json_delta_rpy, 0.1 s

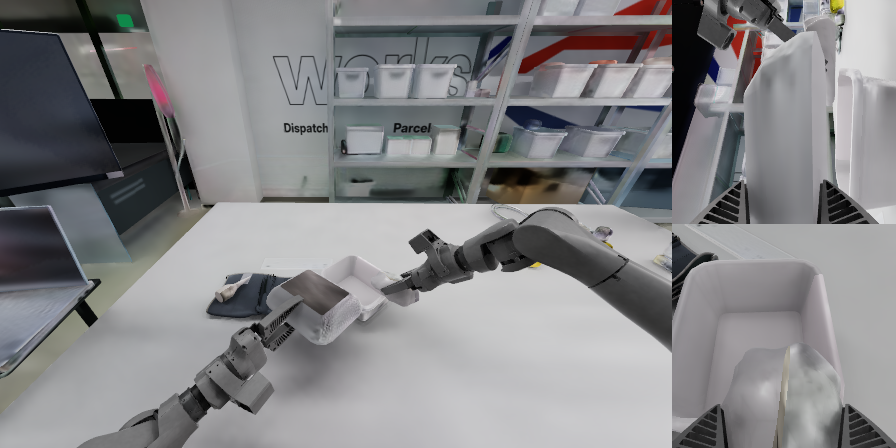R 416 -149 123, 48 43 -76, 66 -75 -1, 80. L 293 117 160, 76 -65 10, 8 -6 -99, 49. Base. Camera -118 25 639, 86 0 -50, 0 -100 0

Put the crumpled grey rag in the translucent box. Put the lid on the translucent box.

{"right": {"position": {"x": 8.0, "y": 11.1, "z": -0.9}, "rotation": {"roll": -0.2, "pitch": 0.0, "yaw": 0.1}, "grip": 0.61}, "left": {"grip": 0.35}}
